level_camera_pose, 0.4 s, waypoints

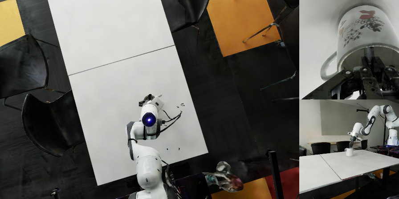R -2 1465 114, 1 94 34, -100 0 4, 15. Camera 1557, 0 100 8, 100 0 0
R499866279501594534400500504015

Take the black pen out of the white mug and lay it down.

R500866279502594534400500503000
